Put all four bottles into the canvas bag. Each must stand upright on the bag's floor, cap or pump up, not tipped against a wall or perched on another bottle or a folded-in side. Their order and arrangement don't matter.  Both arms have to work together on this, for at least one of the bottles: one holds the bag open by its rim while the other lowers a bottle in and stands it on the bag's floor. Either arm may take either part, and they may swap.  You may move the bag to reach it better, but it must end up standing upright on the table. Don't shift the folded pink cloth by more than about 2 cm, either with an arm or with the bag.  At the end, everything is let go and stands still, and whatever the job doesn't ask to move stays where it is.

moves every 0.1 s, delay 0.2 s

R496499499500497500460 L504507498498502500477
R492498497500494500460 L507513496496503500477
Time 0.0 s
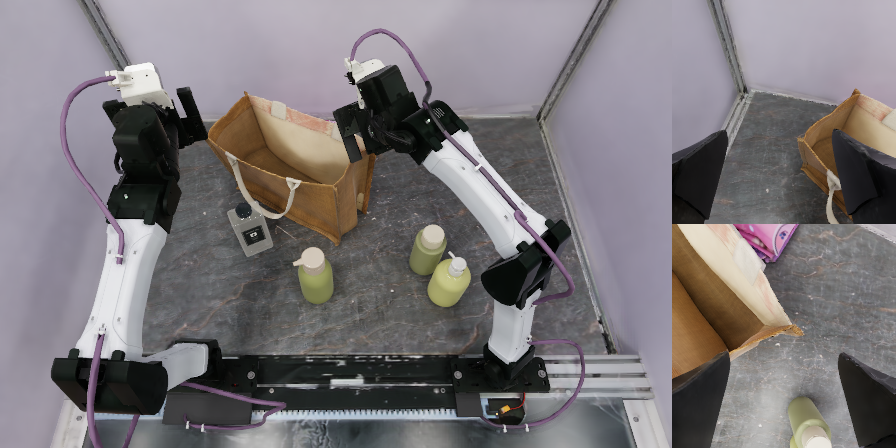C561 R514664394477565572592490538086 L418640390475510596597501525086

R485496494500489500469 L514526492493506500483
R480494493501485500495 L518533488491509500500
R481494493501486500500 L519526487493509499500
R477491492502484500500 L522524485494511499500
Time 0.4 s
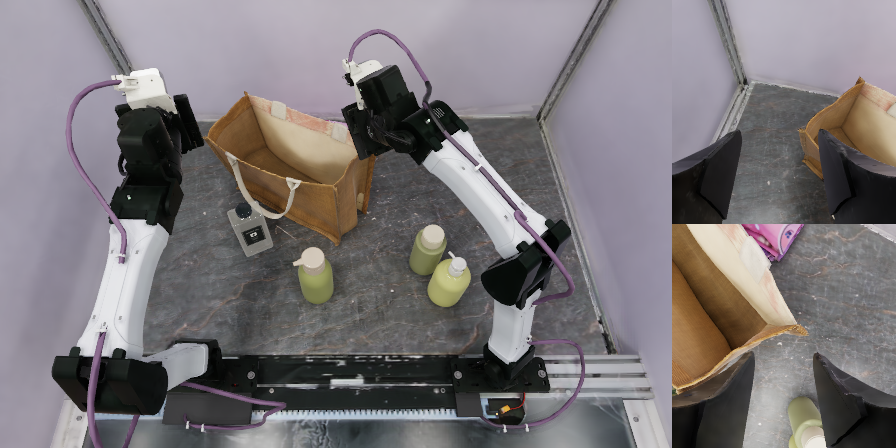C561 R512665393473566570589490544044 L419648389477517596597503523063

R474489492502482500500 L524524485494512499500
R473487491503481501500 L525528485493512499500
R473487490503480501500 L527532484492513499500
R473489488503480501500 L527533484491513498500
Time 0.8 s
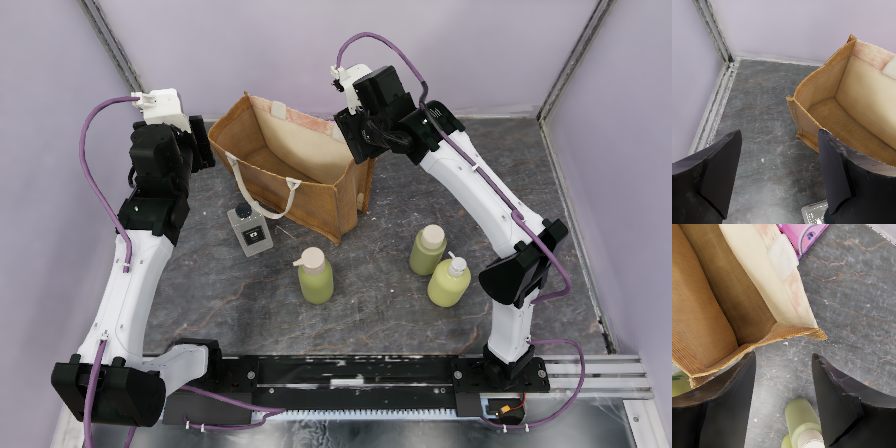C561 R507664391463566565582490556044 L425658385485526595599504514063

R473488488503480501500 L527532484491513498500
R473489488503480501500 L527532484491513498500
R473490487503479501500 L527532484492513498500
R475491487503480501500 L526532483492513498500
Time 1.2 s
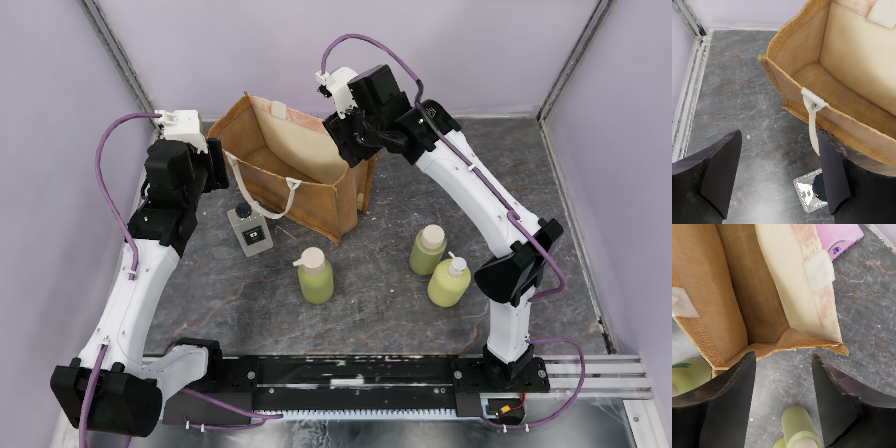C561 R501664388453566558571490569044 L431669381496537593600504503063

R475492486503479501500 L527533483491513499500
R476493486503480501500 L526529484492513499500
R478493487503481501500 L525527486493512498500
R481493489502484502500 L520520488495510499500
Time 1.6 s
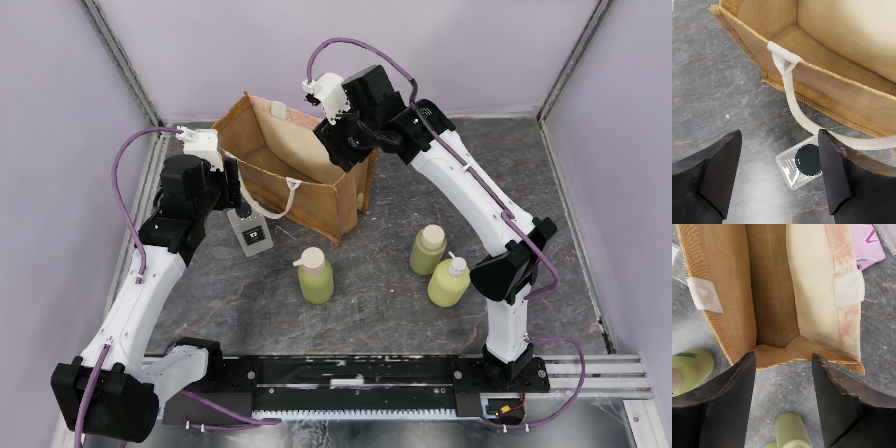C561 R495664385444567550559489580044 L438681377506547588600502492063

R481495488502483501500 L514509492498507499500
R480496486502482501500 L510499496500505499500
R480497485502481501500 L506495498502503499500
R482498486502482501500 L505495498502503499500
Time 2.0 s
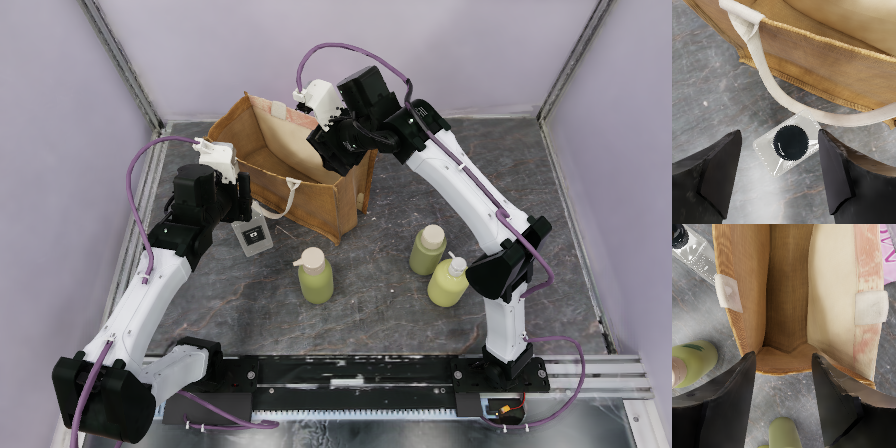C561 R492665382439567541547489588044 L442688374512552585599501486063

R484497488502484501500 L505495498502503499500
R486497490502486501500 L504495498502502499500
R486496490502487501500 L504495499
R486497489502488501500 L503497499
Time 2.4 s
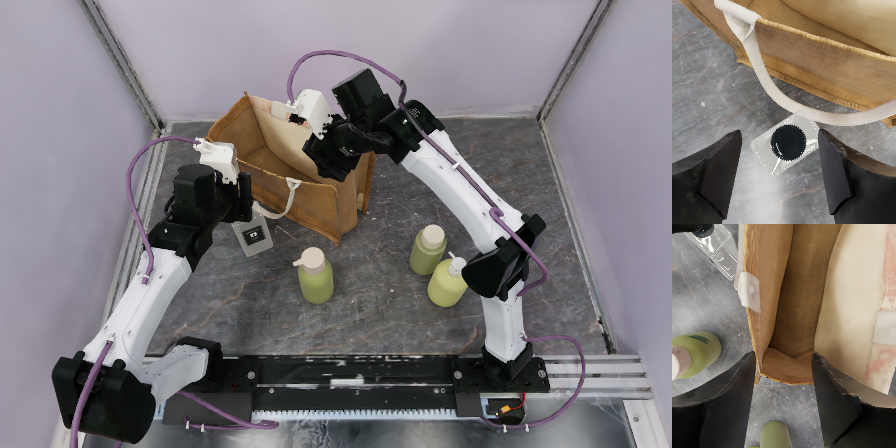C561 R489667380434568533535489593044 L442687374513551585599500485063

R487496489502488502500 L502498500
R489495491502491502500
R491494494501493502500
R492494495501495502500
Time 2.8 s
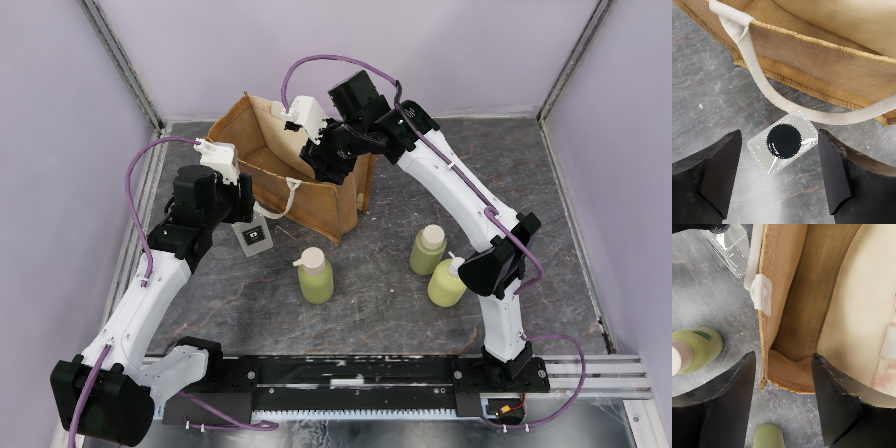C561 R487668378433568528528488595044 L443687374514551585599500484063

R493494496501496502500
R493493496501496502500
R494493496501497502500
R494493496501497502500
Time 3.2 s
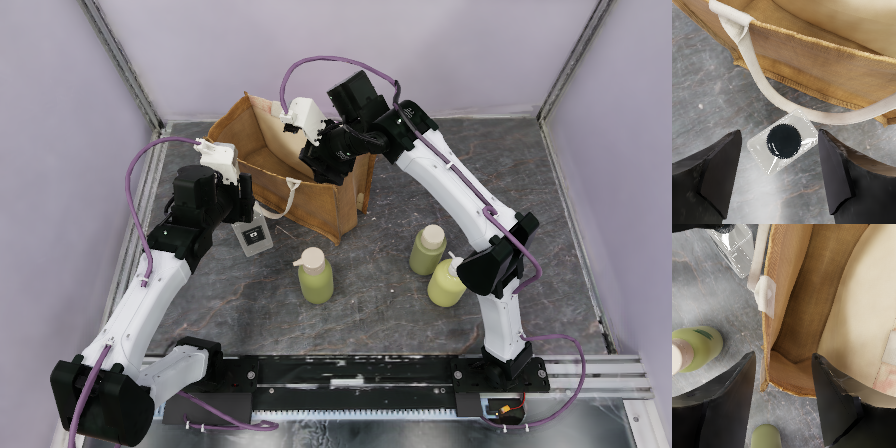C561 R486668378432569526525488596044 L443687374514551585599500484063

R496496496
R498498498
hold
hold
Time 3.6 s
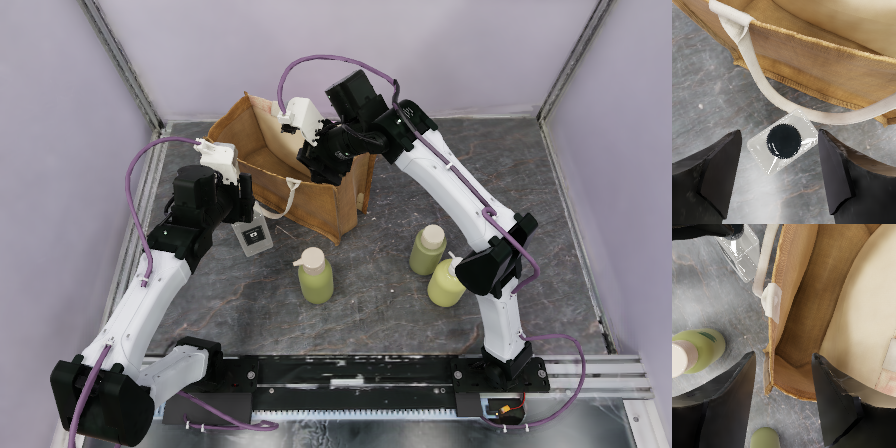C561 R485667376430567525523488597044 L443687374514551585599500484063

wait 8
R496512501 L501510503
R493522501500501498500 L501518505499501501500
R493525500 L502520505
R494519499 L502522505
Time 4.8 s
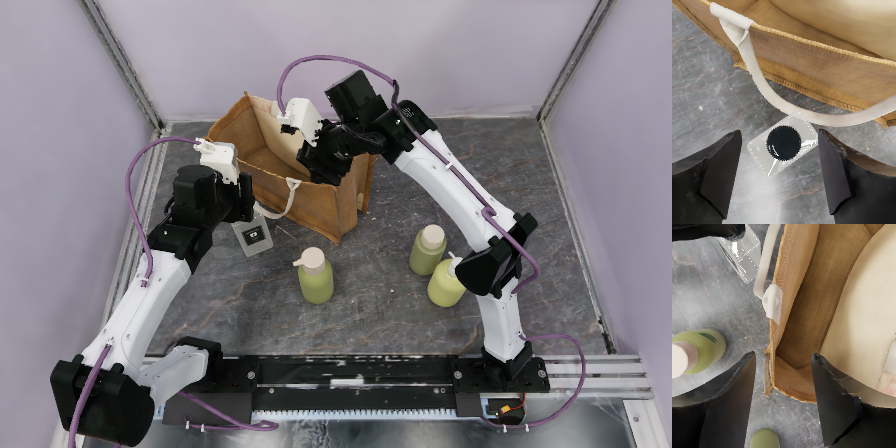C561 R484669377430568524522489597044 L443687374514550586599500484063

R494512501503501501500 L502519505
R497509501503501502500 L502518504
R498503501504501502500 L501516504
R499497500505501503500 L501513504
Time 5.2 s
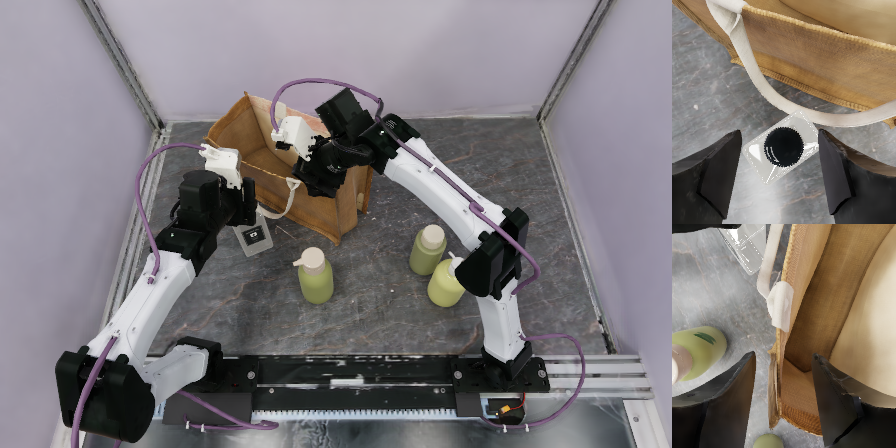C561 R482681376434572521521491597044 L443693375514551585599500484063

R499494499505501503500 L501511503
R500493498505501503500 L501511502
R501494498505501503500 L501512501
R501495498504501503500 L501513501
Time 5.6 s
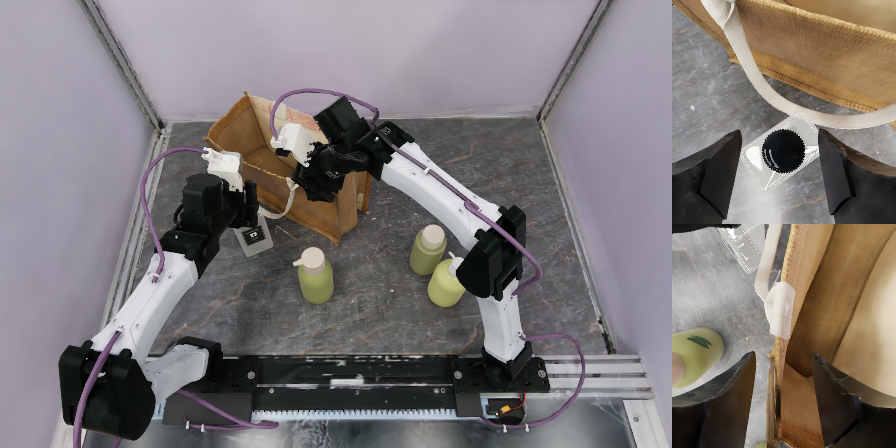C561 R481684377434572521521491597044 L443695376514550585599500484063

R502494498504501502500 L501512501
R502491499504501502500 L501510501
R502489498504501502500 L501508501
R503489498503501502500 L501507500
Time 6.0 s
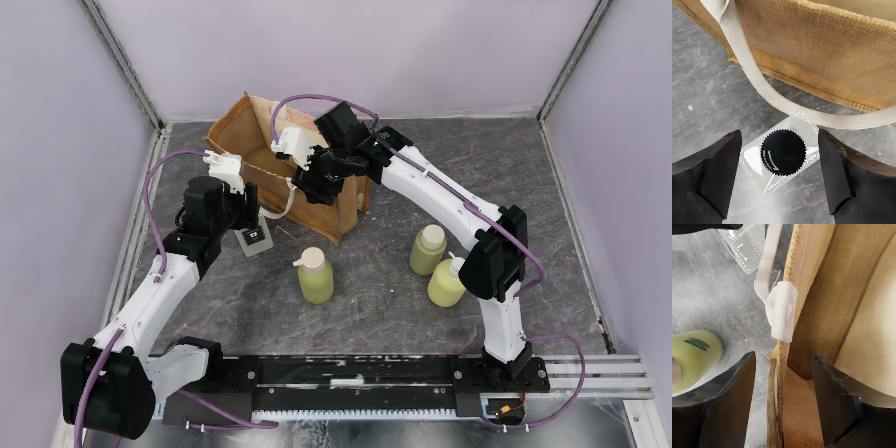C561 R481686377433571521521491597044 L443697376514550586599500484063

R503490497503501502500 L501507500
R503490497503501502500 L500507499
R503490497503501501500 L501504499
R501491499503501501500 L501502499
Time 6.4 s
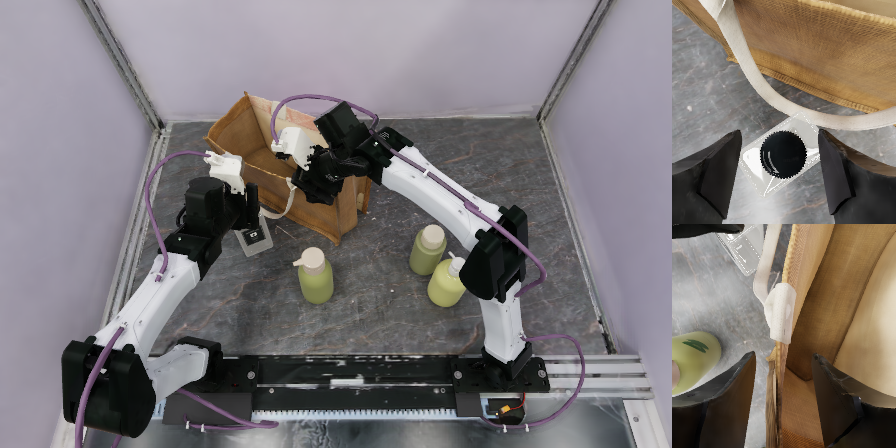C561 R481686377433571522521490597044 L443698376514551585599501484063

R500495500
hold
R500505501
R500505500
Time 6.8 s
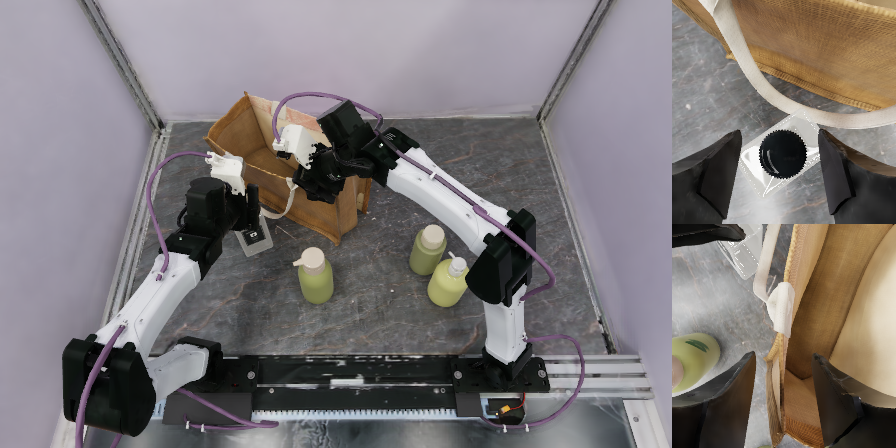C561 R481682376432569525522487597044 L444699376514551585599501483063

R500505500
R500504500
R500504500
R500504500
R500503500
R500503500
R499502500
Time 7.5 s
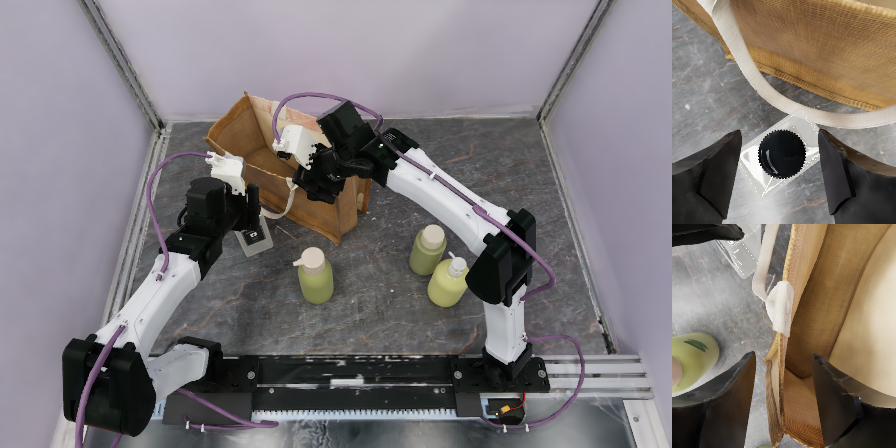C561 R482683376432569525522487597044 L444699376514551585599501483063

R499502500
R499502500499500500460 L499500500500500500460
R499502500499500500460 L499500500500500500460
R499502500499500500469 L499500500500500500460
R500502500499500500493 L499500500500499500467
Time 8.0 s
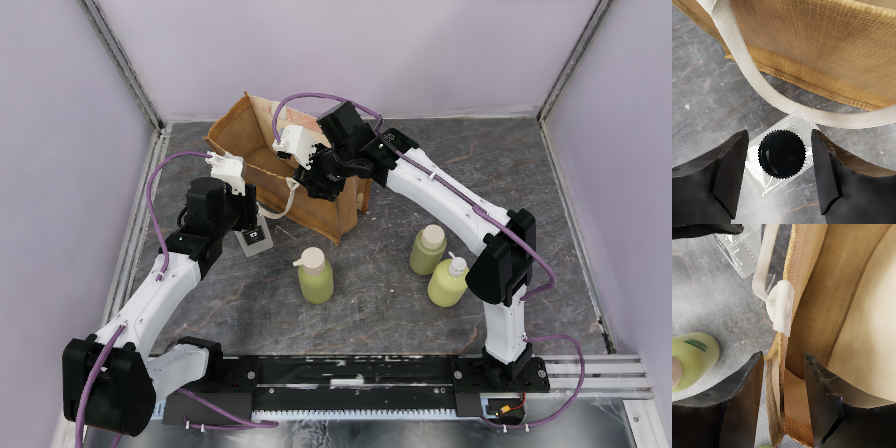C561 R482683376432569525522487597019 L444699376514551585599501483043

R500502500499500500493 L499500500500499500467
R499502500499500500493 L499500500500499500467
R499502499 L498489500
R498503497 L497479500501499499490
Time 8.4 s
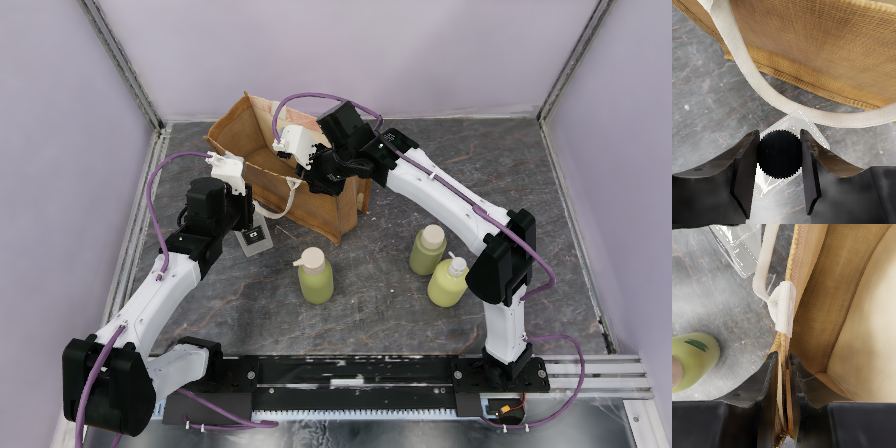C561 R482683376432569525522487597007 L444699376515551585598500483034

R498503496 L492465496
R497503495 L487453492502498500490
R497503495 L486443491504498499490
R497503495 L485430494509497499490
R498503495 L486418499513497498490
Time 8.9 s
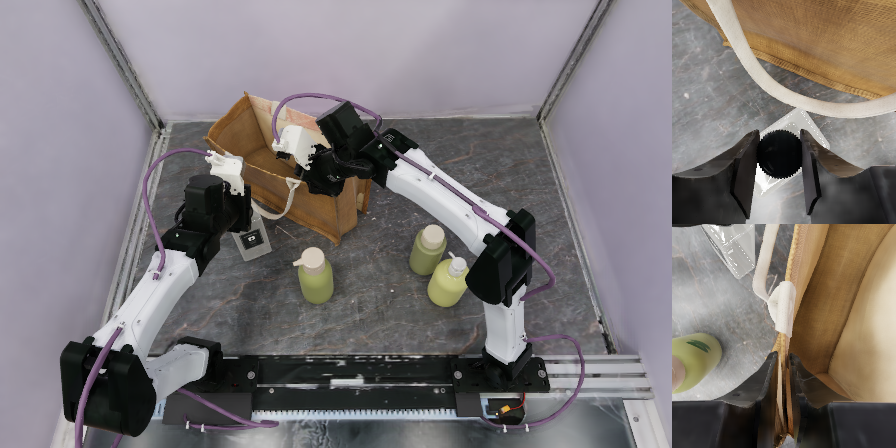C561 R481683376432569524522488597007 L442698372514559579599500483034

R498503496 L491422506516498498490
R499503496 L491418508518498497490
R500503497 L493431508517499498490
R500503498 L492426506516499498490
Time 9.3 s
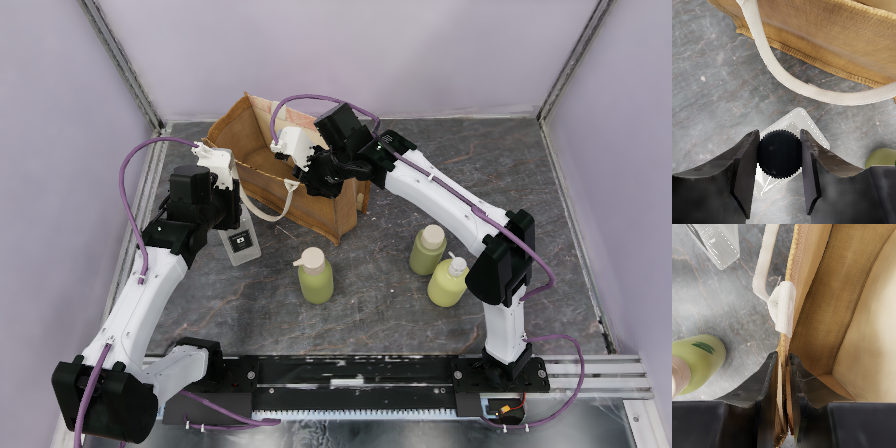C561 R480683375432569524523489597007 L439689369511561578599501485034

R501503499 L491419507517498498490
R501503499 L494424508517499498490
R501503499 L493421510518498498490
R501503500 L495437510516499499490
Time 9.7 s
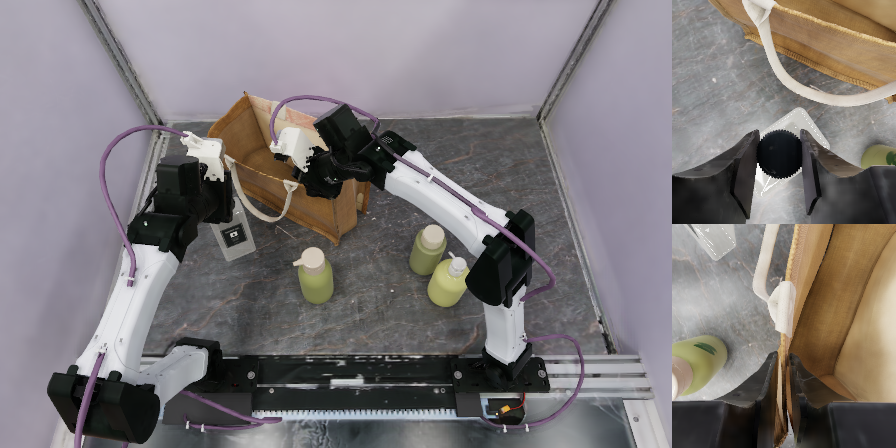C561 R480683374431569524523489597007 L437678368510559580599501487034

R501503500 L494434509514498499490
R502503501 L493427510515498499490
R502502500 L492419511516498499490
R501502500 L493427511518498498490
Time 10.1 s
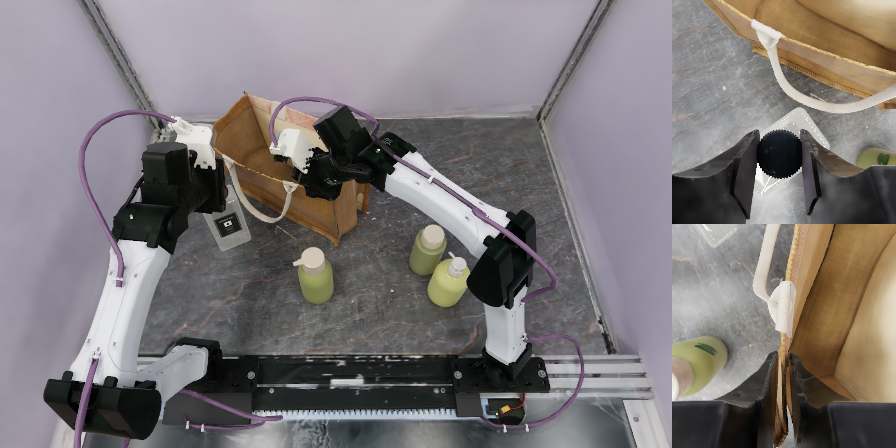C561 R480683374431568524522488597007 L436670369510559580599501487034

R501502500 L494438509517498499490
R501502500 L496445507516498499490
R501502500 L496443508515498499490
R501502500 L496437511517498499490
